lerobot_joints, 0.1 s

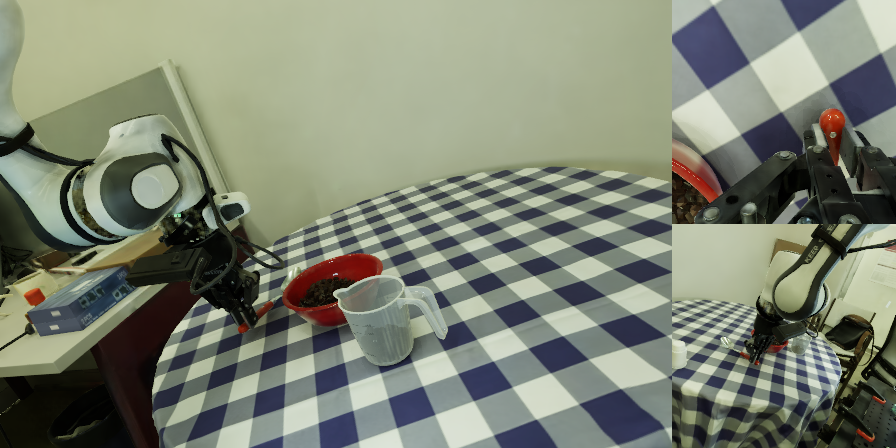R joints 23 30 -6 -133 7 168 6, 507 134 25, 6 0 -100, -8 100 0, 17. Camera 119 -386 329, 77 56 -31, 47 -82 -32
{"j1.pos": 22.7, "j2.pos": 30.3, "j3.pos": -6.5, "j4.pos": -133.4, "j5.pos": 7.4, "j6.pos": 167.7, "j7.pos": 6.1, "grip.pos": 19}

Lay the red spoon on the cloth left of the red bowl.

{"j1.pos": 22.8, "j2.pos": 31.1, "j3.pos": -6.3, "j4.pos": -133.8, "j5.pos": 7.8, "j6.pos": 169.8, "j7.pos": 6.5, "grip.pos": 0}
